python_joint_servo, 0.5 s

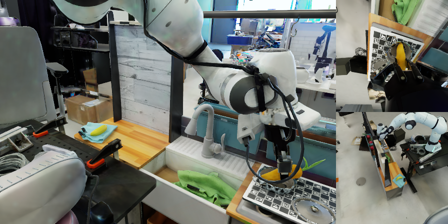R joints -27 72 -15 -64 14 148 28, 622 -498 89, 11 -22 -97, 93 36 3, 26. Camera 18 -554 497, 73 56 -40, 61 -80 0
arm.servo_j([-0.477, 1.261, -0.262, -1.116, 0.238, 2.590, 0.496])
arm.gripper.move(0.026)

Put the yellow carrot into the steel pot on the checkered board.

arm.servo_j([-0.500, 1.276, -0.241, -1.084, 0.225, 2.579, 0.470])
arm.gripper.move(0.000)
